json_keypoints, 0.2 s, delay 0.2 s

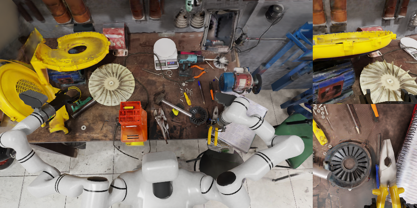R 272 -282 81, 0 1 -100, -24 -97 -1, 46. L 431 419 217, 76 -32 -57, -36 -93 4, 62. Camera 54 19 1089, 33 0 -94, -3 -100 -1
{"right": {"points": [271.5, -282.8, 200.7, 279.8, -250.2, 80.9, 264.3, -314.1, 80.5]}, "left": {"points": [340.2, 456.9, 285.3, 416.1, 380.5, 218.4, 445.8, 456.8, 215.1]}}

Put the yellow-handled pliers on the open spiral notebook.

{"right": {"points": [305.6, -398.1, 200.0, 309.0, -388.5, 80.0, 302.8, -407.5, 80.0]}}
